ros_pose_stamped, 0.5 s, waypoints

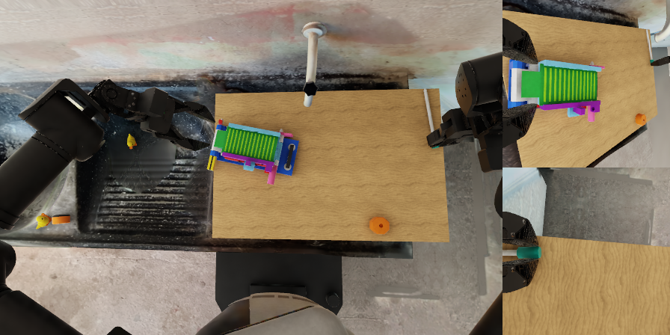R 443 -426 51, -16 -2 -99, -9 100 0, 15. L 457 166 154, -14 -70 -70, -98 20 -1, 54. Camera 281 -5 890, 12 9 -99, 1 -100 -9
right_pose: {position: {x: 0.4429, y: -0.4257, z: 0.0511}, orientation: {x: 0.044, y: -0.996, z: 0.005, w: 0.079}}
right_gripper: {position: 0.0152}
left_pose: {position: {x: 0.4570, y: 0.1663, z: 0.1544}, orientation: {x: 0.581, y: -0.718, z: 0.247, w: 0.295}}
left_gripper: {position: 0.0537}

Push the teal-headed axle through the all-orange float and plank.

right_pose: {position: {x: 0.4433, y: -0.4253, z: 0.1171}, orientation: {x: 0.044, y: -0.996, z: 0.005, w: 0.079}}
right_gripper: {position: 0.0000}
left_pose: {position: {x: 0.4571, y: 0.1662, z: 0.1546}, orientation: {x: 0.581, y: -0.718, z: 0.246, w: 0.295}}
left_gripper: {position: 0.0542}
